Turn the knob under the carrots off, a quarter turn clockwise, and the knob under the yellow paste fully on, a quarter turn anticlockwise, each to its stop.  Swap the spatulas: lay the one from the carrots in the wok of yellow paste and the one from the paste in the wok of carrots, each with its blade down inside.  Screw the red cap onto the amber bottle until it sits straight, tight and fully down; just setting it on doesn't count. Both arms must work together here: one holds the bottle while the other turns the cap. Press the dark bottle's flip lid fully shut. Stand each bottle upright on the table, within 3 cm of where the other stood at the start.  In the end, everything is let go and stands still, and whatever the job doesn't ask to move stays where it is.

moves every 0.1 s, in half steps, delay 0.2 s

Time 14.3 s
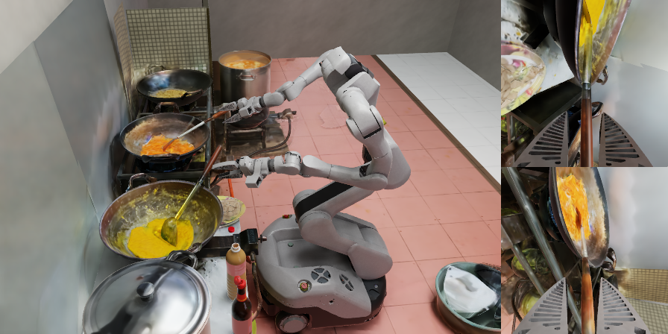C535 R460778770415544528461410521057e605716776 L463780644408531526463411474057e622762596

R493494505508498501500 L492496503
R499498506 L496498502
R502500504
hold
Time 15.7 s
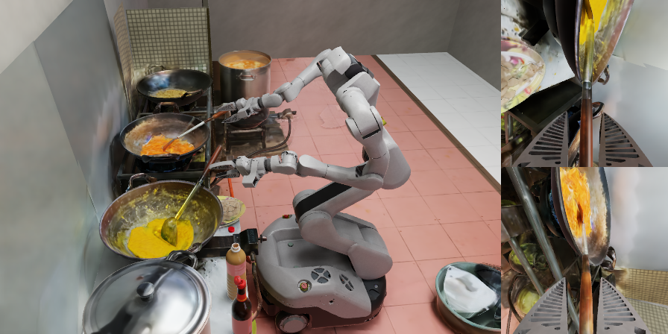C535 R458780772415544530459410516057e601715776 L458781646409532526462412473057e618763598

R457508506 L457508506
R459504506e479522494 L461506506e455508489
R474496501498500502460e493520493 L476500502500498500460e469504487
R484488498496500502460 L490498497498500502460
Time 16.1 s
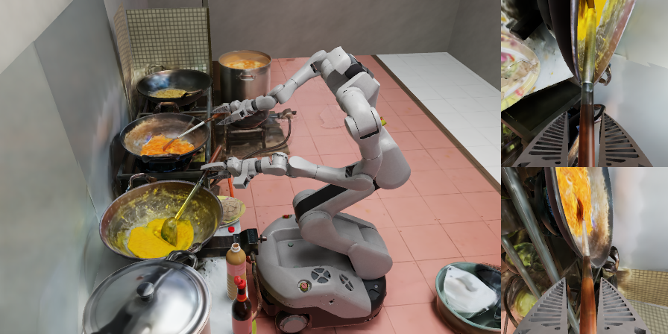C535 R450784775415544530459410516057e594717777 L449784648409531526462412472057e609765600

R492492497498500502462 L498498498500500500462
R498498496498500500476 L500500500500500500473
R498498498498500500477 L500500500500500500473
R498498498498500500477 L500500500500500500473
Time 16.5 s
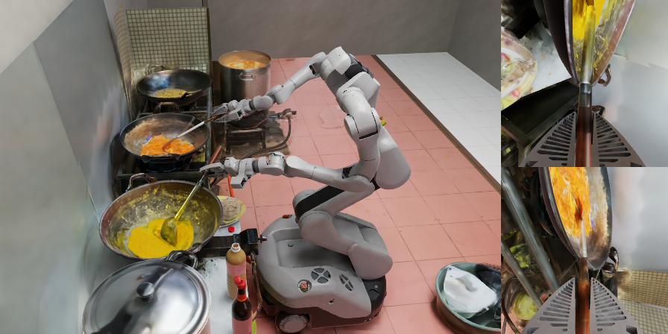C535 R448783775415543530460410517024e594719776 L447784648408531525462411472027e605765598

R498466498493500513490 L500478500489500507490
R496432498487500525490 L500456498479500512490
R502414498487500527490 L498438496474500515490
R506412499488500523490 L499438494472500515490
